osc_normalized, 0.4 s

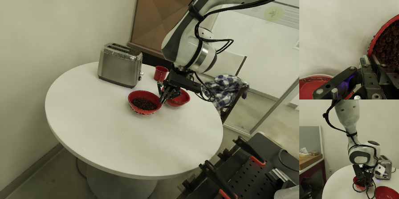R 542 -58 66, 10 16 -98, 56 81 19, 7. Camera 174 413 455, 57 -60 -56, -59 -78 23

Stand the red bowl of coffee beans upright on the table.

[0.000, 0.005, -0.001, 0.000, 0.000, 0.000, 1.00]
